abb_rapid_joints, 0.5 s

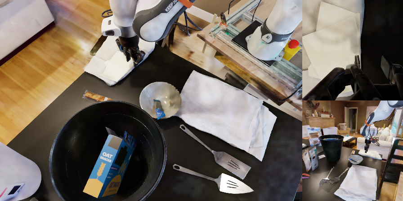R joints -8 32 -24 -112 22 140 -53, 526 -321 82, 1 2 -100, -13 99 2, 40. Camera 816 124 737, -30 -34 -89, -74 67 0
MoveAbsJ [-8.2,31.6,-24.5,-112.3,21.5,139.8,-52.9], vmax, fine, tool0;
g_MoveTo 40.4;

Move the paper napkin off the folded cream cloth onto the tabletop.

MoveAbsJ [-9.6,33.6,-23.3,-109.6,19.5,139.9,-51.7], vmax, fine, tool0;
g_MoveTo 40.3;
